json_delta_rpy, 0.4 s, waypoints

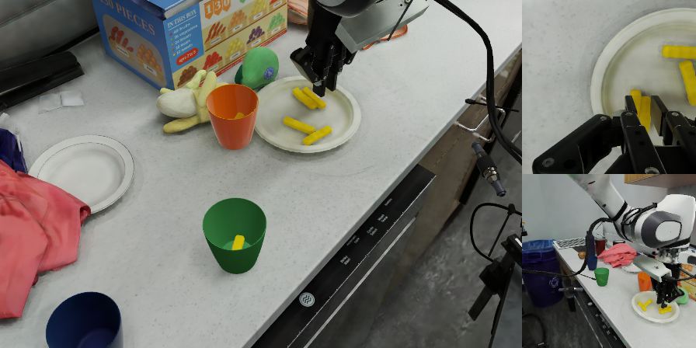R 568 -191 52, 0 0 -100, 40 92 0, 20. Camera 338 438 612, 31 -57 -76, -88 -48 0

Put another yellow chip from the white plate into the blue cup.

{"arm": {"position": {"x": -8.4, "y": 3.5, "z": -36.4}}}
